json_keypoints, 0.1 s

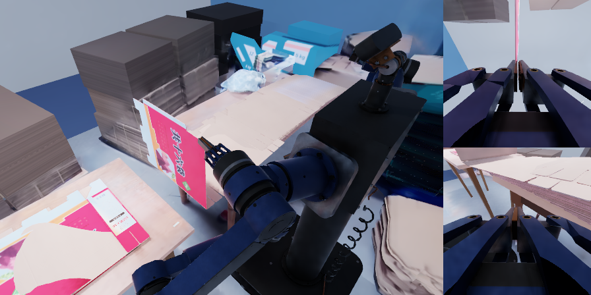R 242 -197 37, 61 61 -50, 71 -70 1, 0. L 308 282 374, 98 -1 21, 1 100 1, 2. Camera -173 690 887, 53 -55 -65, -71 -70 0
{"right": {"points": [168.5, -270.4, 97.6, 234.8, -189.9, 37.4, 249.0, -204.0, 37.5]}, "left": {"points": [190.9, 283.5, 348.0, 308.2, 292.8, 373.7, 308.0, 271.1, 373.4]}}

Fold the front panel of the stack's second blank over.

{"right": {"points": [169.0, -269.2, 100.1, 234.5, -188.3, 39.5, 248.7, -202.3, 39.5]}, "left": {"points": [184.7, 279.7, 326.0, 302.0, 284.5, 352.7, 301.8, 264.7, 349.5]}}
